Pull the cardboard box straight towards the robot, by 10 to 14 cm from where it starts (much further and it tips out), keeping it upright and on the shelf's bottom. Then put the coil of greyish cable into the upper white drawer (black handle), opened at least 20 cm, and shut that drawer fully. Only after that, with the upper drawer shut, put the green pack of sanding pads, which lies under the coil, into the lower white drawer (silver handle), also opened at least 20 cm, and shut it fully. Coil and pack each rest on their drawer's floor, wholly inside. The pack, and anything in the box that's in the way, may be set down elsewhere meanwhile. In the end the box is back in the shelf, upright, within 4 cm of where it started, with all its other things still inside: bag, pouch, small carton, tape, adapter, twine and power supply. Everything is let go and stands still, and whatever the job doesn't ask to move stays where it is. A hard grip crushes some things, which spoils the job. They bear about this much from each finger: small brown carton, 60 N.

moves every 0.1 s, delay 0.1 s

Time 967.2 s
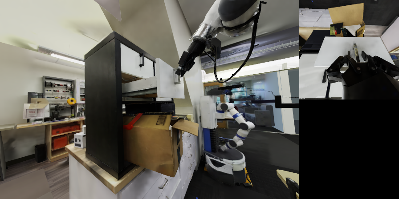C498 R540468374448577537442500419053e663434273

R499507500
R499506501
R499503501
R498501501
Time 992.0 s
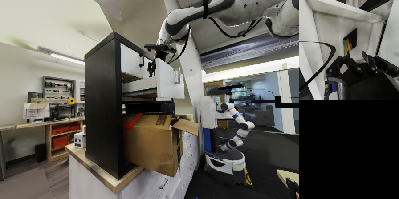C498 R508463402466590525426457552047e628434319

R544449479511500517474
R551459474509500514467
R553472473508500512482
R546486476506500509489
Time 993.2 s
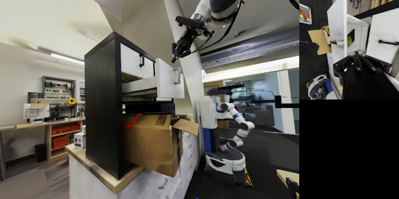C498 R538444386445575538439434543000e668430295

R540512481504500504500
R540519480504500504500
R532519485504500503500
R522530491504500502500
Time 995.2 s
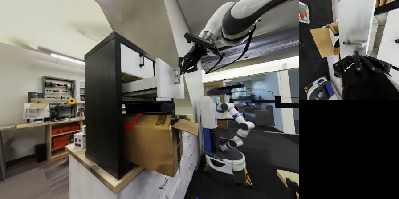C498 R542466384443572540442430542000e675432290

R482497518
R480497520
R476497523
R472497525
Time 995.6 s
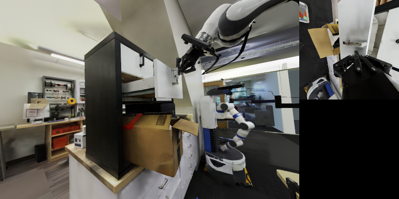C498 R540466386443572540442430542000e672431292

R469497528
R466497529
R462497532
R460497533
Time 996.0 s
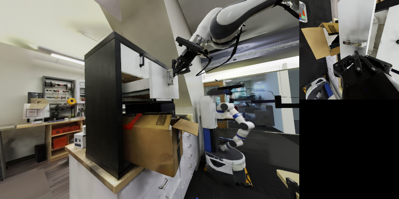C498 R534466390444572540442431542000e666429296

R456497535
R454497536
R452497538
R450497539
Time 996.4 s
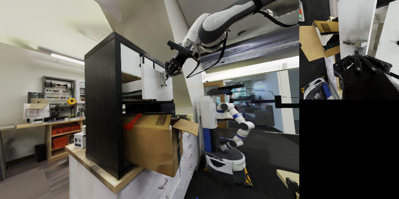C498 R525466397444572541441431542000e657428302

R449497539
R449497539
R449497539500498503500
R451497537500498503500
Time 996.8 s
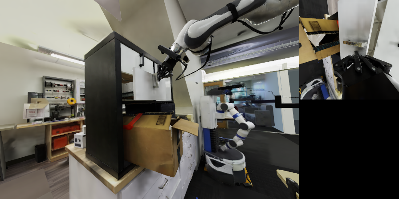C498 R514466405444572542441430541000e645429309

R462497530
R466497527
R470497524
R475497521
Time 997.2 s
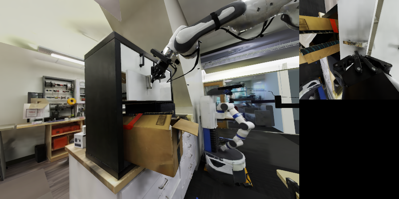C498 R504466412444571542442430541000e635431315

R476497519
R478497518
R479497517
R482497515
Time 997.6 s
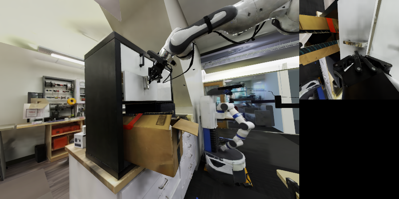C498 R500466415444571542441430541000e631433318

R483498514
R484498514499498502500
R485498513499498502500
R485498513499498502500
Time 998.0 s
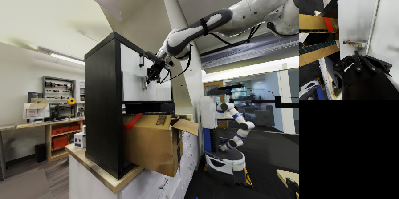C498 R497466417444571542441430541000e628434320

R485498513499498502500
R487498512499498503500
R488498511499498503500
R490498509499498503500
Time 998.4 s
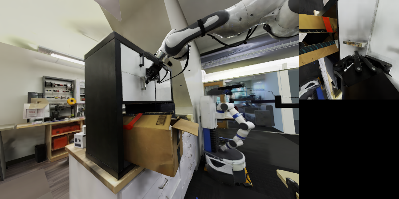C498 R495466418445572542441430541000e626435321

R491498508499498503500
R492498508499498503500
R492498508499498503500
R493498508
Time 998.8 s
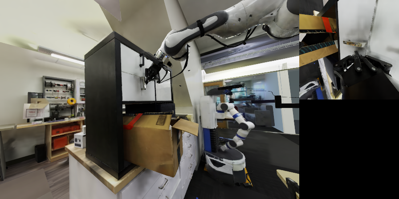C498 R495466419444571542441430541000e625435322

R494498507
R500500500500500500500
hold
hold
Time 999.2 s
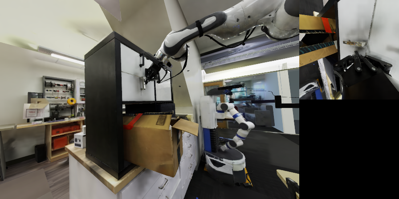C498 R494466419443571541441430541000e625436322

hold
R512502491502497498514
R524504482504493495510
R535506473506490493509
R533503474506492495500
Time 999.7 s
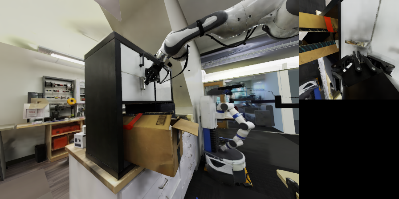C498 R495467418444573540439431539013e625435322

R542507467506491494510
R549511462506490493510
R553514460507489492509
R556519459509486491507
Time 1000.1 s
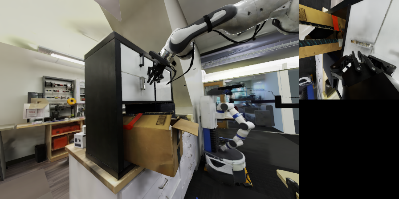C498 R501467414444573539432432528020e631433318

R557524460512484490507
R556529463514482490513
R554533466515481491507
R553535468515481491513
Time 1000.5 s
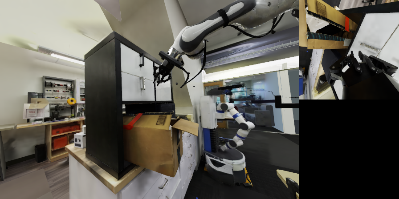C498 R512472406444573538422438505031e643429310

R552536469515481491507
R551535469514480491513
R550534467514480491507
R549533466514480491514
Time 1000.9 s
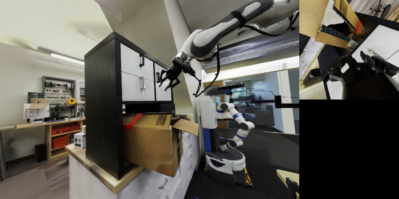C498 R522481401443573539418447480044e651428305

R548532465514480492507
R548532465514479492513
R548533465514479492506
R548533465515479491513
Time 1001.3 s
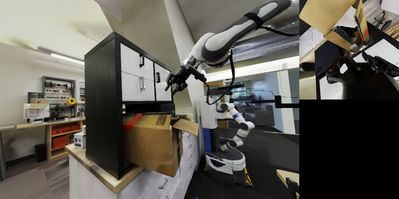C498 R531487397442572538419457459055e659428302

R547533465515479492507
R546533464514478492513
R545533463514478492507
R535525467509484495506
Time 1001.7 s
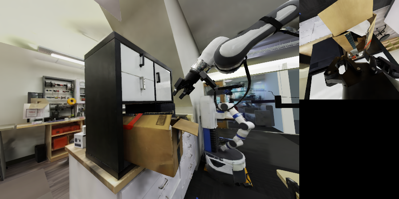C498 R542496393442572538428476435071e669430300

R532523467509485496507
R529522467508485496507
R528522468508485496507
R524518471505488498500
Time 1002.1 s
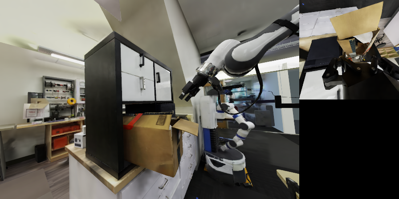C498 R549502389442573537436488424081e675431299

R522516472505490499507
R519514473504490499507
R518514473504491499506
R517514473503491499500
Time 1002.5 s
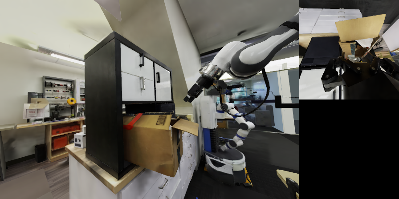C498 R553505388442573536442494419088e679432298

R517513473503492500500
R516513473503492500500
R516512473503492500500
R515511474502492500500
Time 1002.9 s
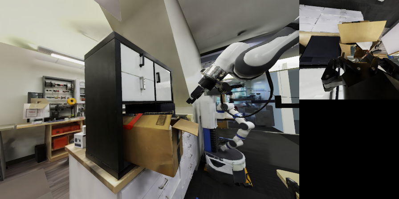C498 R555507386442573536446499416088e681433298

R513509475501494501500
R510508476500495502500
R509507476500496502500
R508507477500496502500
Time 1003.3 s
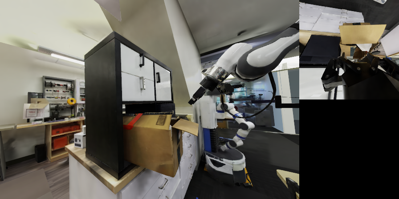C498 R557508386441573536449501414088e683434297

R508507477500496502500
R508507478499496502500
R507505479499497502500
R506502483
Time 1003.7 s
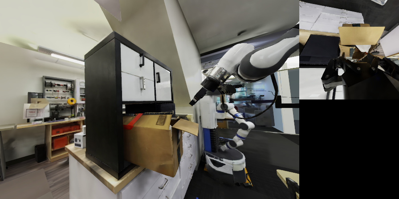C498 R557510384441573535451502413088e685435297

R504499489
R502497495
R501498499
R499499502
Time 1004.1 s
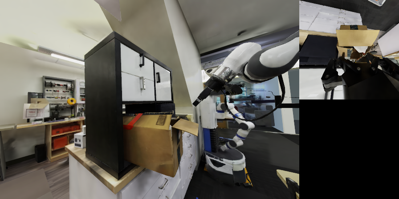C498 R559510379439572533452500412088e689437296

R498501503
R498501503
R498501503
R498501503
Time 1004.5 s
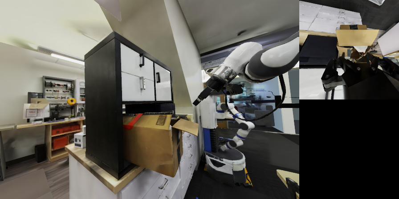C498 R559509379438571533452500412088e690437296

R498501503
R498501503
R498501503
R498501503
R494512506501501500500
R489523509502502501500
R484533511502503503500
R483542511502504503500
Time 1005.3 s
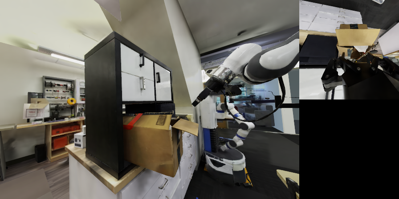C498 R557511380438570535451500413088e686435297

R483546511502504503500
R484545510502504503500
R484543510502503504500
R484542510502503504500
